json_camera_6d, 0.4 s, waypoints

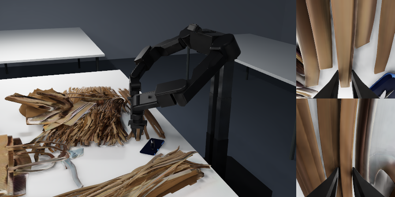R -82 80 2184, 2 97 23, -98 7 -20, 25. L -56 215 1819, 0 97 23, 100 1 -3, 20. Camera 839, 0 -94 -34
{"right": {"position": [-0.082, 0.080, 2.184], "rotation": [0.208, 0.217, -0.954, -0.978, 0.070, -0.198], "gripper": 0.025}, "left": {"position": [-0.056, 0.215, 1.819], "rotation": [0.028, -0.233, 0.972, 1.000, 0.007, -0.027], "gripper": 0.020}}

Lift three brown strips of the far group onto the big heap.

{"right": {"position": [-0.082, 0.080, 2.184], "rotation": [0.208, 0.217, -0.954, -0.978, 0.070, -0.198], "gripper": 0.023}, "left": {"position": [-0.054, 0.216, 1.820], "rotation": [0.021, -0.241, 0.970, 1.000, -0.003, -0.022], "gripper": 0.019}}
